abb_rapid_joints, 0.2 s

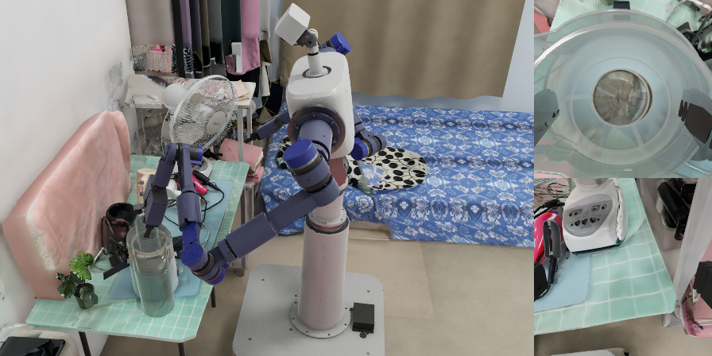R joints -123 123 -67 144 -140 53 -43, 323 -425 162, 83 6 -56, -9 -97 -23, 82. L joints 19 66 -28 -106 -43 109 -85, 519 320 255, 34 13 -93, 38 -93 1, 66. Base. Camera -62 1635 1388, 12 -82 -56, -99 -15 0
T_ROB_R: MoveAbsJ [-122.8,123.4,-67.4,143.7,-140.2,53.2,-42.6], vmax, fine, tool0;
T_ROB_R: g_MoveTo 82.0;
T_ROB_L: MoveAbsJ [19.1,66.3,-28.0,-105.7,-43.3,109.4,-85.5], vmax, fine, tool0;
T_ROB_L: g_MoveTo 66.2;
Set_base [0.0,0.0,0.0];

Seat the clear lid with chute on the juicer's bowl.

T_ROB_L: MoveAbsJ [19.0,66.3,-28.0,-105.6,-43.5,109.4,-85.4], vmax, fine, tool0;
T_ROB_L: g_MoveTo 51.8;
